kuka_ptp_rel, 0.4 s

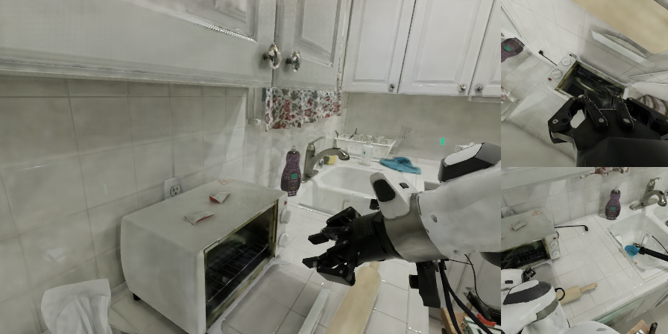R joints -7 -27 19 -154 -70 157 65, 504 63 180, 72 -35 -61, 5 89 -45, 48. Camera 484 503 471, 31 -90 -29, -94 -34 4

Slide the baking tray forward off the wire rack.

PTP_REL {A1 -1.44, A2 4.76, A3 -2.74, A4 3.14, A5 2.32, A6 5.15, A7 3.95}
GRIP(58.6)
